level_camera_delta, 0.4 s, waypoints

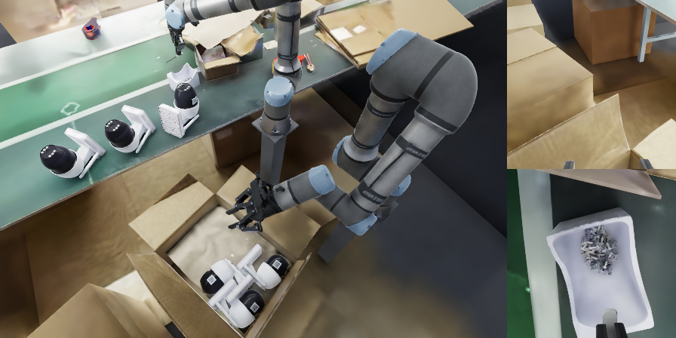R -355 795 1153, -13 99 -7, 51 1 -86, 8. L -68 785 309, -84 52 -17, -20 0 98, 44. Camera 995, 0 85 53, 100 0 0

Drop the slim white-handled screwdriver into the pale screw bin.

R480498503500497498492 L500500500500500500499
